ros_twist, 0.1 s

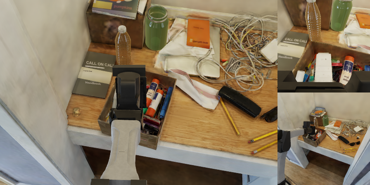R 600 138 83, 81 18 -55, 24 -97 3, 39. Camera 165 6 816, 52 13 -84, 25 -97 0

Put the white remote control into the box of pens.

twist: {linear: {x: 0.003, y: -0.001, z: -0.001}, angular: {x: 0.00, y: 0.00, z: 0.00}}
gripper: {position: 0.000}
